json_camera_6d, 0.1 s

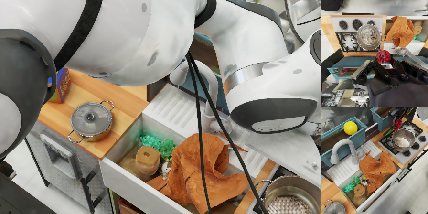R 250 76 858, 11 42 90, -83 -47 32, 47. Camera 941, 0 -59 -81
{"arm": {"position": [0.250, 0.076, 0.858], "rotation": [-0.555, 0.776, -0.299, -0.825, -0.467, 0.317], "gripper": 0.047}}

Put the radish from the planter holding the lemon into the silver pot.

{"arm": {"position": [0.268, 0.115, 0.858], "rotation": [-0.558, 0.756, -0.342, -0.825, -0.459, 0.329], "gripper": 0.007}}
